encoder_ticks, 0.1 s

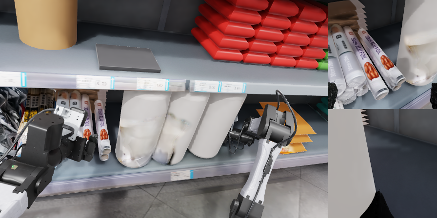R joints -35 133 82 -24 -80 -67, 446 -417 66, 60 78 -17, 77 -62 -13, 0. L joints -25 40 36 -16 4 1, 261 174 248, 81 -47 -35, -50 -87 0, 93. Camera -248 198 761, 71 -36 -60, -28 -93 23
1650,3556,2977,1775,1134,1283,0,1765,2500,2453,1864,2099,2064,93

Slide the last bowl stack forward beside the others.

1665,3502,2904,1835,1117,1337,0,1765,2500,2453,1864,2099,2064,94
